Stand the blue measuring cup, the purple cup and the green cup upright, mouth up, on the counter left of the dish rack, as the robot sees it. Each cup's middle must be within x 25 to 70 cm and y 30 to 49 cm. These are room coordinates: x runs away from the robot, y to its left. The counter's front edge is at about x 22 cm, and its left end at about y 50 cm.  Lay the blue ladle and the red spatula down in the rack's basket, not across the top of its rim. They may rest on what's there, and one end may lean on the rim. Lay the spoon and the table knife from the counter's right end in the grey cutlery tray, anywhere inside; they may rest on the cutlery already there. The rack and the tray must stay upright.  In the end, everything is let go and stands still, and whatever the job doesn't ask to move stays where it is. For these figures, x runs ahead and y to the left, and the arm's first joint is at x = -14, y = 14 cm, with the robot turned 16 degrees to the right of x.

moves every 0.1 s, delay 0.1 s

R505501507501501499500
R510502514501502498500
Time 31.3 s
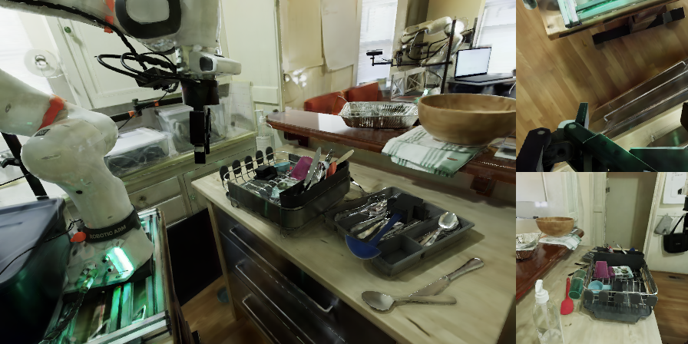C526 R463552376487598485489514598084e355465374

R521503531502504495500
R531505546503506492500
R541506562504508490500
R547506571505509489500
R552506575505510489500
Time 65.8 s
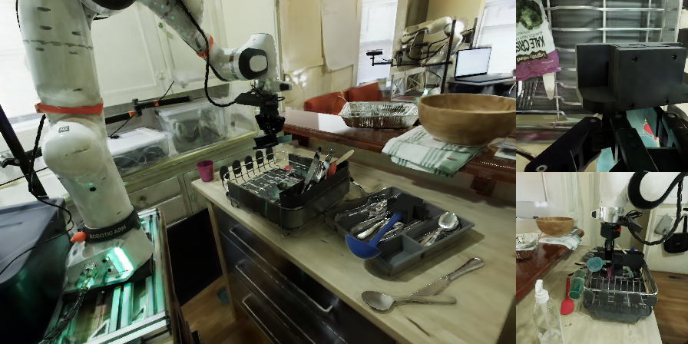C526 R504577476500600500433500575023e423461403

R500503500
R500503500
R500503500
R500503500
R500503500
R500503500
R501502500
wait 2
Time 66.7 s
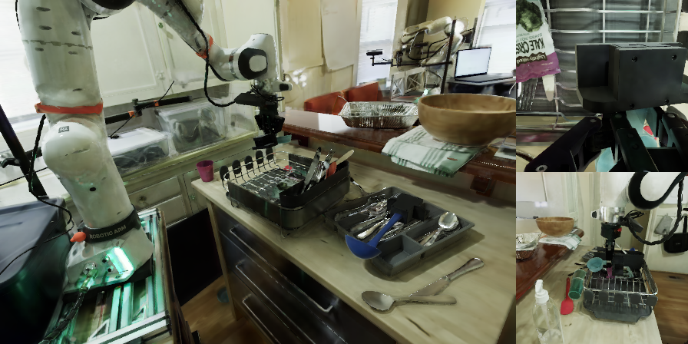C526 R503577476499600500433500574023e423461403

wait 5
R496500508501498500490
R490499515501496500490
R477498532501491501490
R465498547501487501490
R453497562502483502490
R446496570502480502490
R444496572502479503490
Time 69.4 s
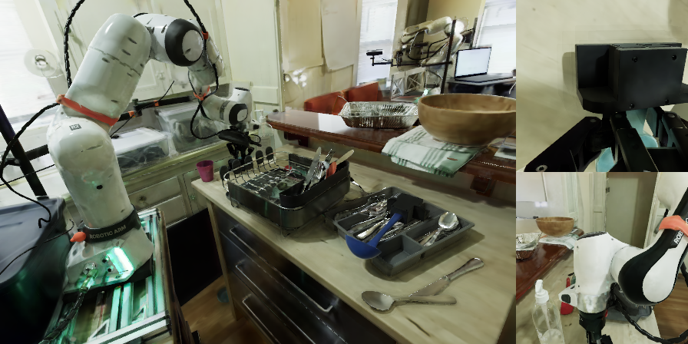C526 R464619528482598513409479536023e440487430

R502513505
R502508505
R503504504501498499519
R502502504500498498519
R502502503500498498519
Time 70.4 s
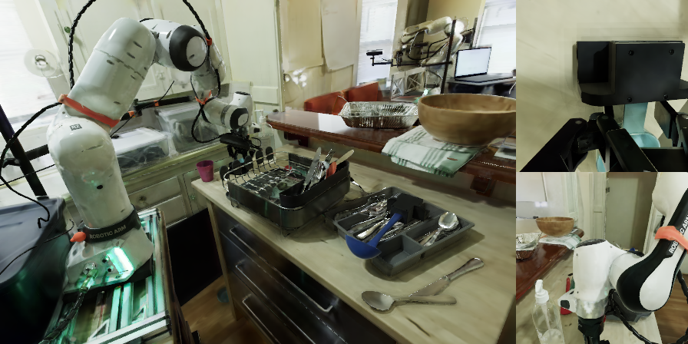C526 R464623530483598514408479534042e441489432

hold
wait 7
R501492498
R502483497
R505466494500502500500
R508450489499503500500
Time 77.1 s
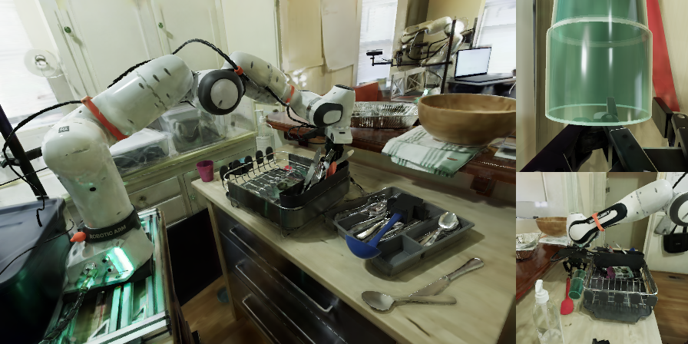C526 R560622485490599514571497571036e465520421

R503505502500501497464
R503503502500501497464
R503503502500501497466
R503503502500500497475
R502504501500500497481
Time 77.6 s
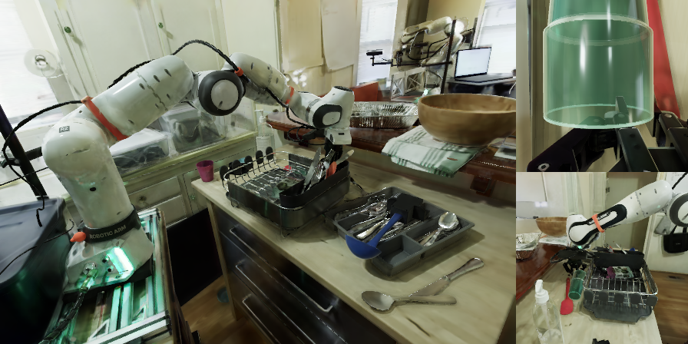C526 R561622486491599514571496571007e465520422

R500506500500500498492
R500507500500500498493
R500507500500500498493
R500507500
R500507500
R499507500
R499507499
R501498501
R502490502
R503474504
R504460505
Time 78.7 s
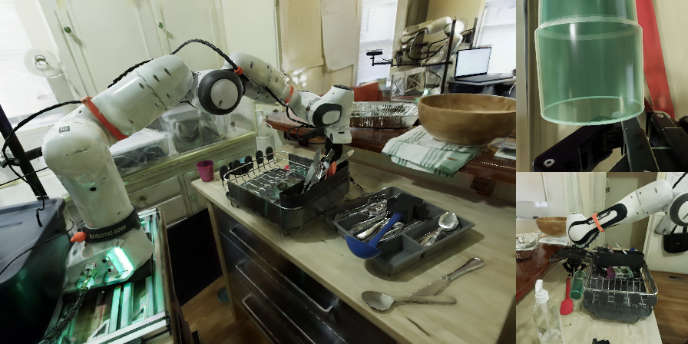C526 R561620487492599515571495571006e465519422

R502444504
R499434503
R494420500
R491410499497499501500
R481406498494496496496
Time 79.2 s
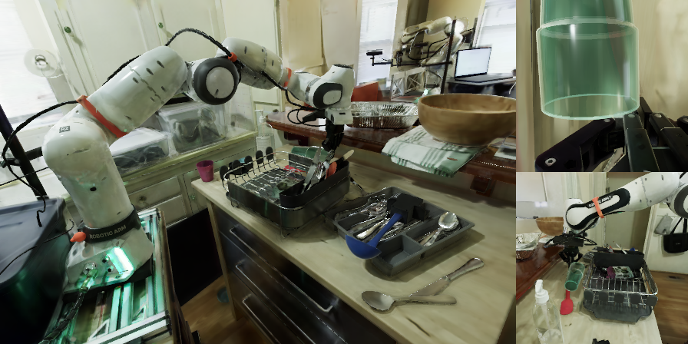C526 R563601490494598517571492570004e463512422

R472407497492492492496
R456423496488486485496
R456450491489488488496
R447461489488484482496
R443468485486480478496
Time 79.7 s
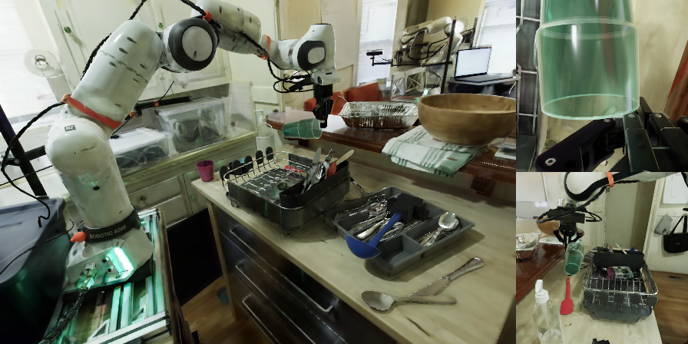C526 R554571495508599509559488580004e449489421

R436468483484475473496
R428465484484473471496
R423462484485473470496
R425463483487474472496
R429465482488475474496
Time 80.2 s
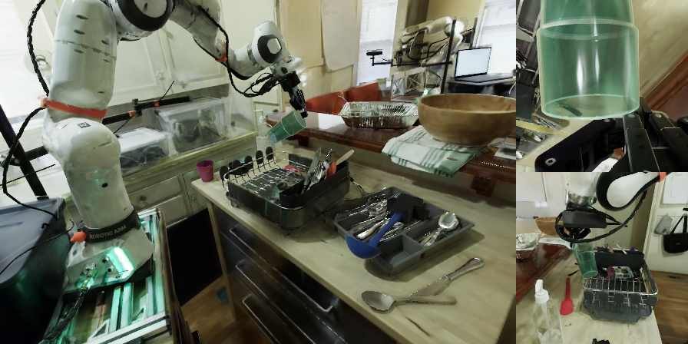C526 R534559497545589497525491596004e427469416

R440470482490478478496
R450474484492481481496
R464480486494486486496
R474484488496489490496
R486489490498493494496
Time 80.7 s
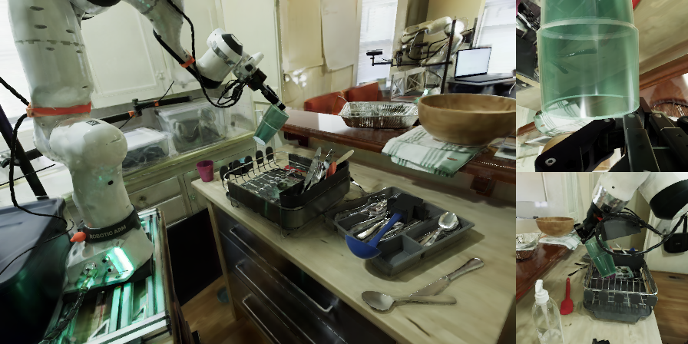C526 R518551496565576499503499600004e414459406

R493492492499496497496
R498494493
R500494495
R500494496
R501494496
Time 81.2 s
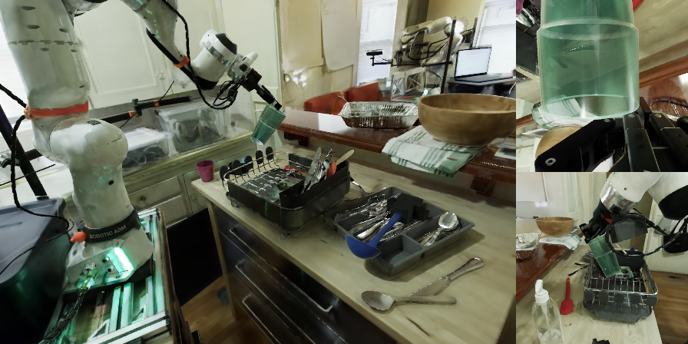C526 R515550494567575500500500600004e411457403

R500495496
R500496497
R499498498
hold
hold
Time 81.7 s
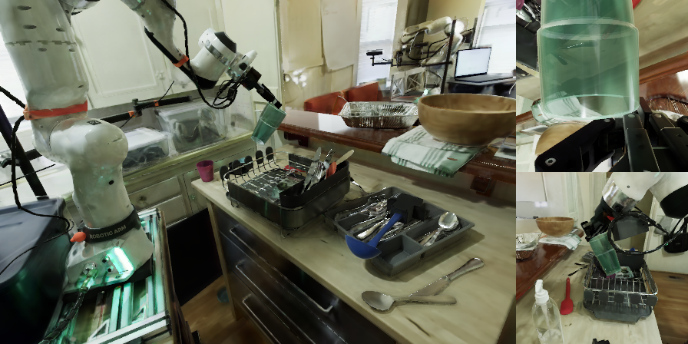C526 R515549493567574501499500600004e411457401

hold
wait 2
R493500502500498498496
R485500503501496496496
R467501506502493491496
R450501507504491487496
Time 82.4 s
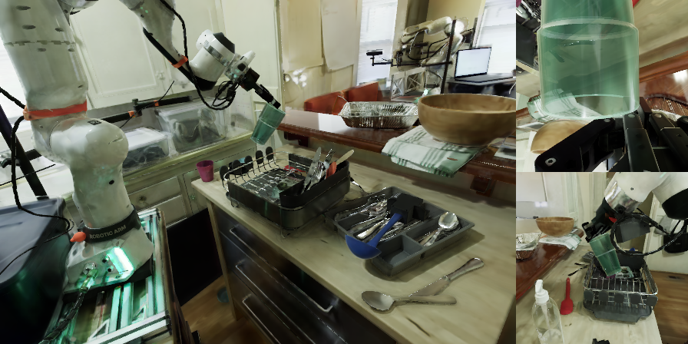C526 R512549495570571504494501600004e409456399

R431500508506488483496
R418499508507486480496
R412497507508484479496
R412495504508485477496
R417500503508486476496
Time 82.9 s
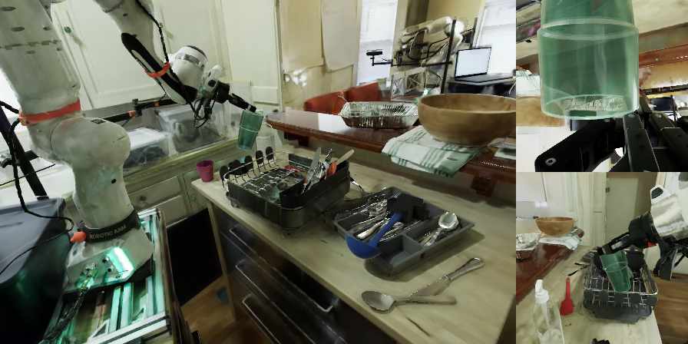C526 R484551501582552525472498596004e402454393

R420505504509486475496
R433523504509488478496
R445540506509489482496
R466555506507493487496
R481565509506495491496
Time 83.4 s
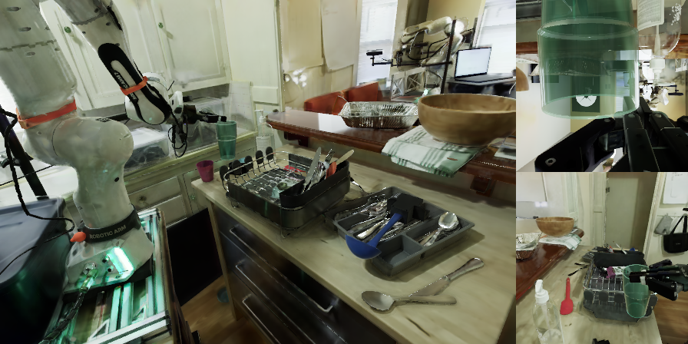C526 R457561502586527544455500589004e397455396

R491564511505498495496
R496559513505499496496
R497547514505500497496
R498536515505500498496
R498528515504500499496
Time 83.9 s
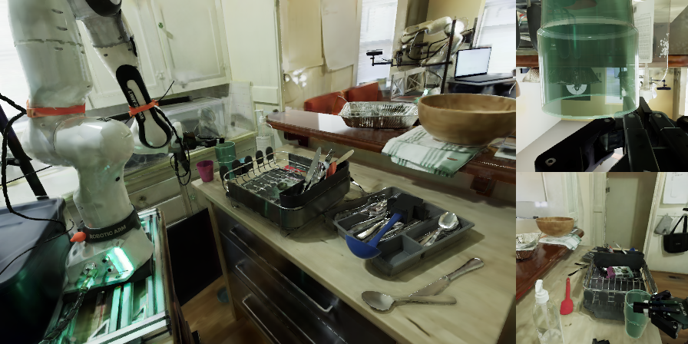C526 R455580501585522547452500588004e401460414

R498523513504500499496
R499519511504500499496
R502519509503501500496
R504514508503502500496
R503509508503502500496
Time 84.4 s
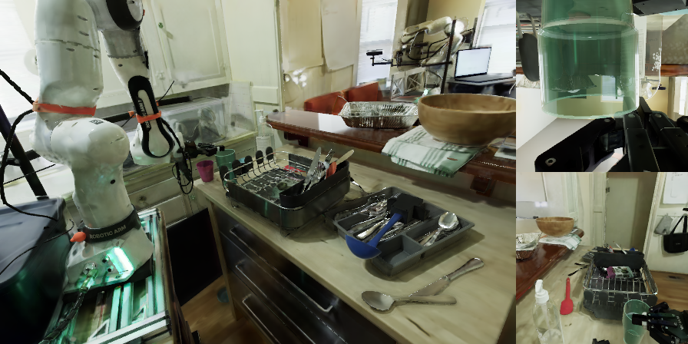C526 R453589503585521549450500587004e407465423

R501503509504502500530
R500502508503502501530
R501502507503502501529
R502502506503502501520
R502502505502501500512
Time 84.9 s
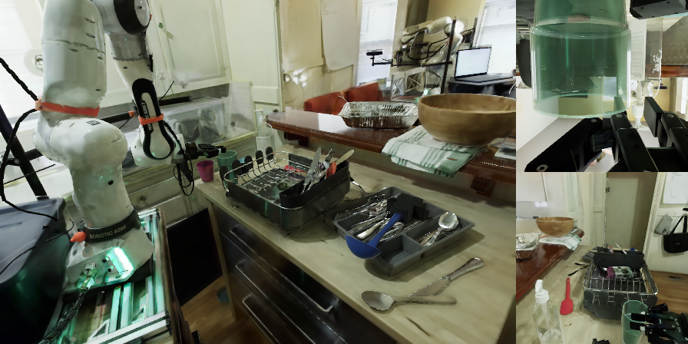C526 R454589504585520548451499587026e410467425

R501502503
R500502502
R499502500
R499503499
R500503498
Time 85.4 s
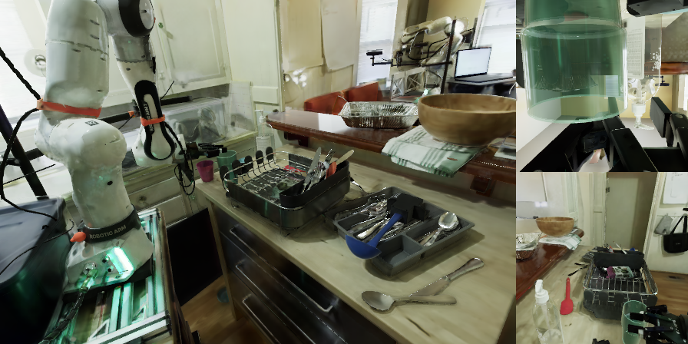C526 R454589505586519548451498587034e411467425

R500502498
R500502498
R500502498
R500502498
R500502498
R500502498
R500502498
R500502498
R500502498
R500502498
R500502498
R500493498
R500484498
R502471498499501503500
R504458498499501504500
R512455497496504511500
R519457495493507517500
R528461495490510525500
R534463497488512531500
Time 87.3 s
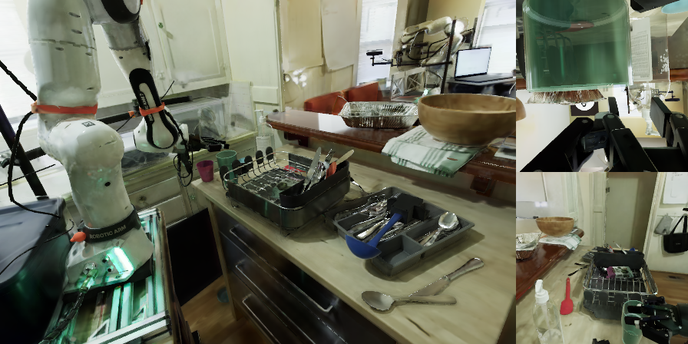C526 R458585504584534542457494590034e408462415

R538465500488512535506
R538467503488512537506
R534472506490510534507
R524477509493506527500
R521480511494504525500
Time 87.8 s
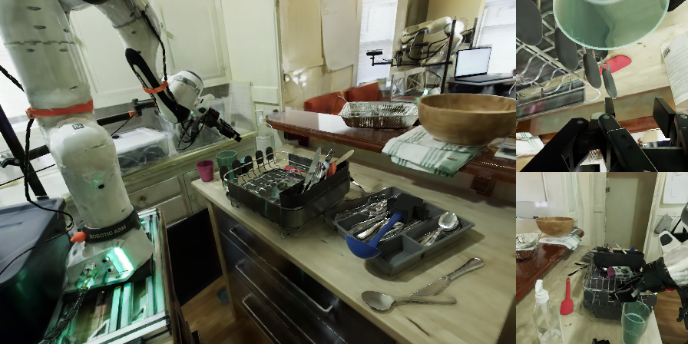C526 R473578501566573517481495598041e407457403

R514484511496502520500
R527486512496506524500
R542487512495510529500
R565493512497516529500
R580499517499519526500
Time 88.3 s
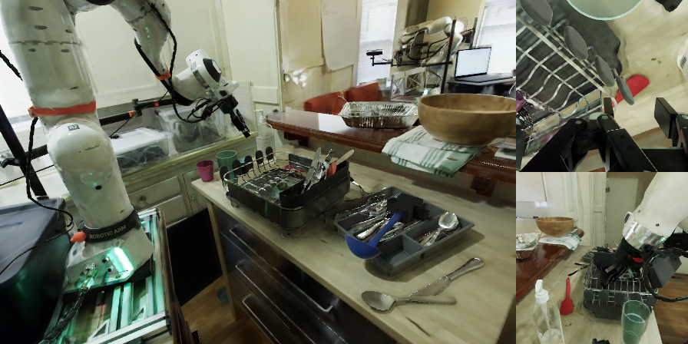C526 R484575499540592504497497600042e413459404

R588508520502521522500
R589514523503522519500
R588518525504523518500
R587519527504523517500
R578530528504520515500
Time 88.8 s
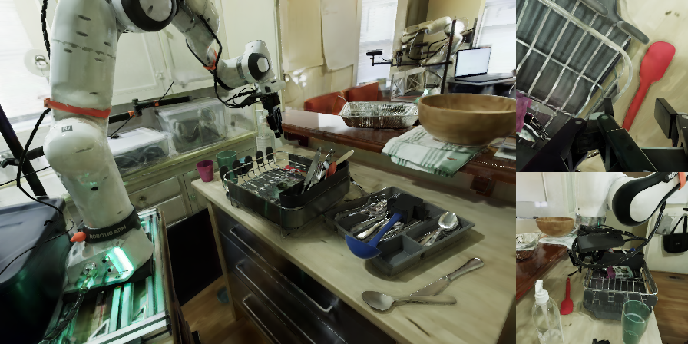C526 R520582499514599497533499594042e437475415

R571541529504517512500
R554554530504512509500
R541561530504509507500
R527555528503506505500
R519545526503504503500
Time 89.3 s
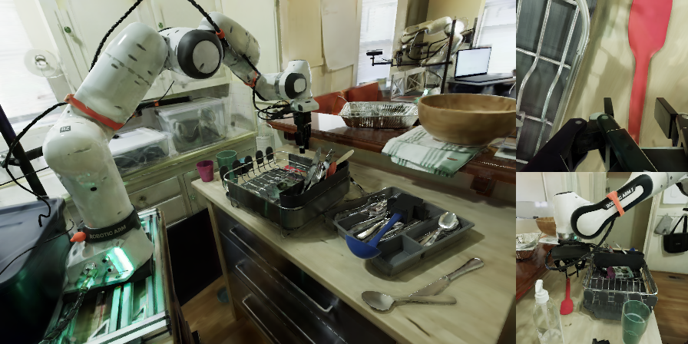C526 R539603501502600498548501588042e455497423

R513526524502503502500
R510510523
R506495522
R502486520
R500481517
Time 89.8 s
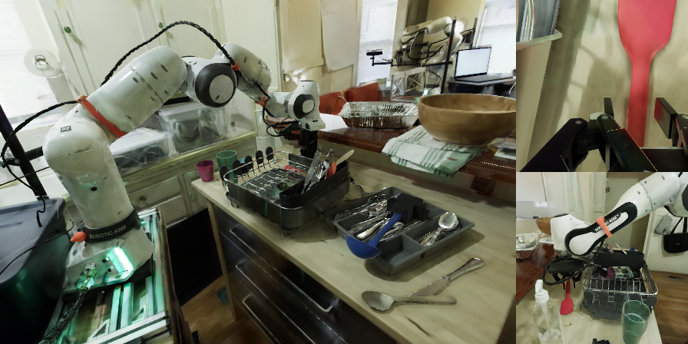C526 R544619503500600499551501586042e460513427

R498480516
R497481514
R497482514
R497485512
R498489507
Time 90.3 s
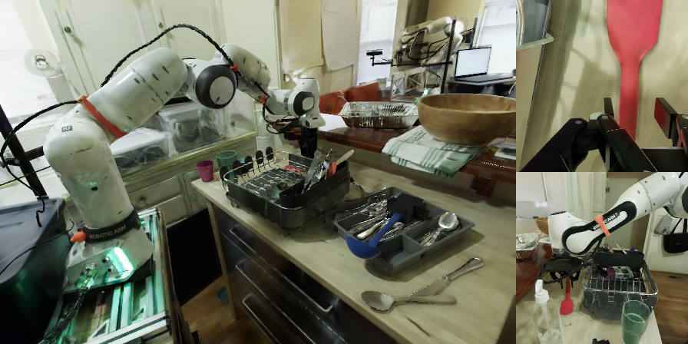C526 R544616506500600500552500586042e460514428

R499495502
R500499498
R501500496
R500500497
R499500498
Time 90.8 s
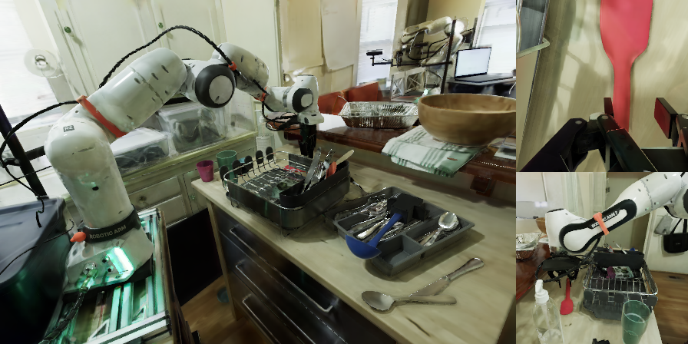C526 R544614508500600499552500586042e459514429

hold
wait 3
R498500499
R498500500
R498500500
R498499501
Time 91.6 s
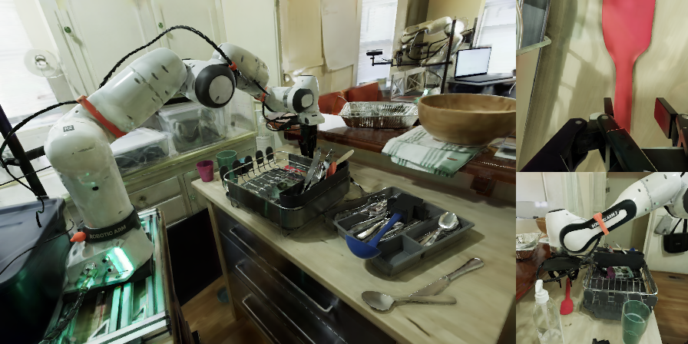C526 R544614507500600499551501586042e459514429

R499499501
R499498501
hold
hold
hold
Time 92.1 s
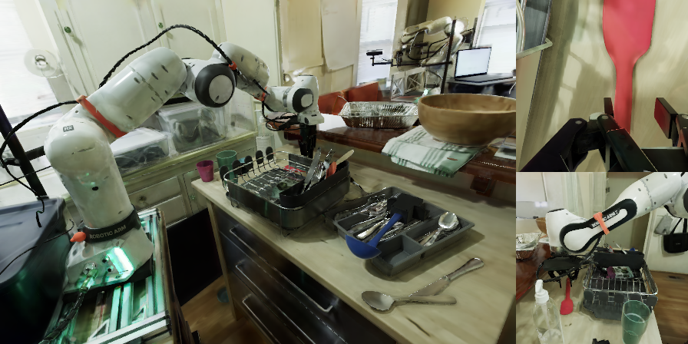C526 R544614507500600500551501586042e459514429

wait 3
R500510500502500503500
R500519500504500506500
R500529501505500507500
R500537501505500508500
R502535503504500505500
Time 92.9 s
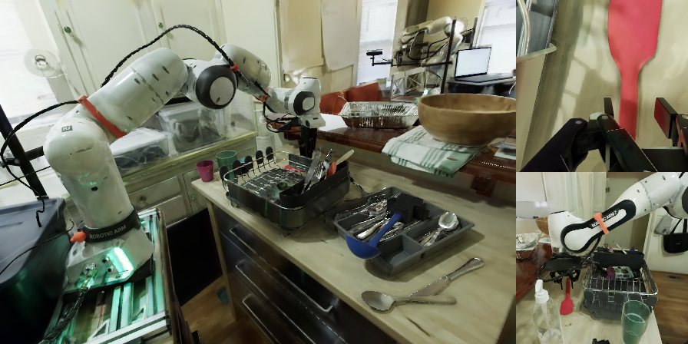C526 R542619506493600503551501586042e460516428

R504530506503500503500
R505523508
R506518510
R507516510
R507515509
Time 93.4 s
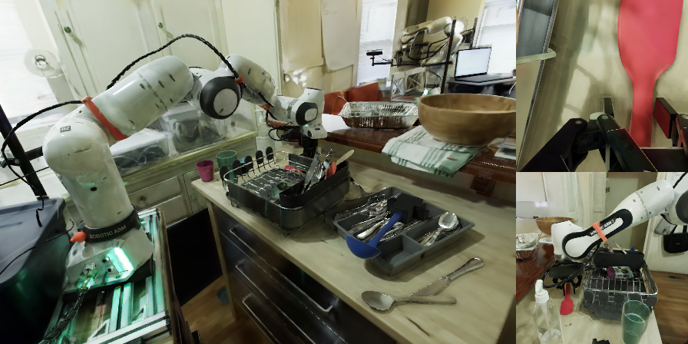C526 R541626505490599504550502586042e462521427

R507513508
R507511508
R507508508501501498460
R507508508501501498460
R507508507501501498460
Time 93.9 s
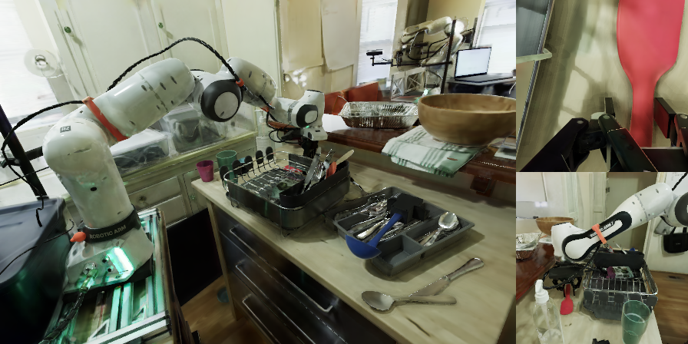C526 R541627506490599504551502586035e462522428

R506509507501501499469
R505509505501501499478
R505509504500501499478
R504509503500501499478
R503509502
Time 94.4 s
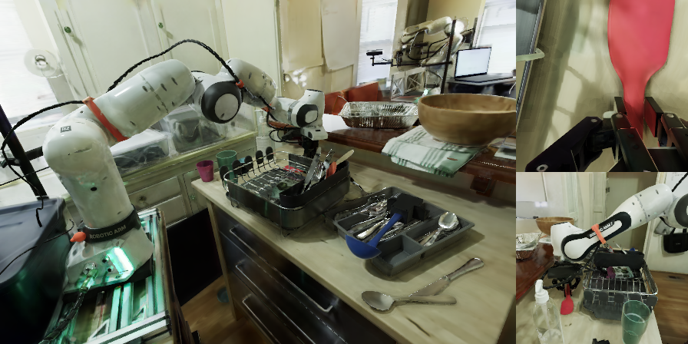C526 R542627507490599505551500586022e462523428

R503509502
R503509501
R503509501
R503501501
R503493501
R502480501
R502468501
R502463500
R500461499
R498470497
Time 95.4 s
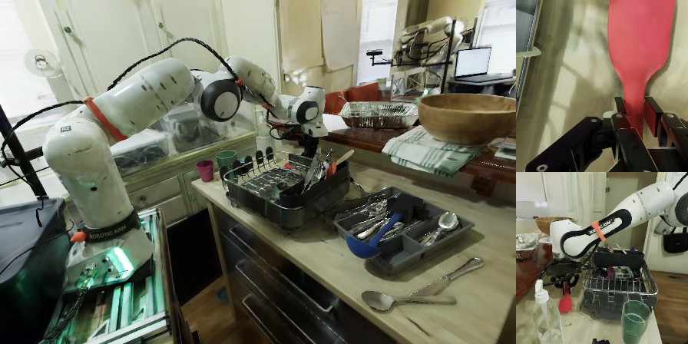C526 R543623508492599507551499586022e462522428

R496479495
R495486494
R494490494
R495490494
R496489495
